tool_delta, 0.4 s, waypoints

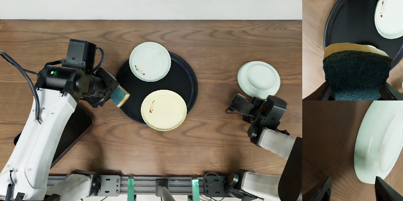R 420 749 249, 33 67 67, 28 -75 60, 46. L -130 580 236, 27 92 28, 62 -39 68, 41. Camera 787, 0 94 33, 100 0 0

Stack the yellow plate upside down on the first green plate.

R519533462503502501501 L500500500500500500497
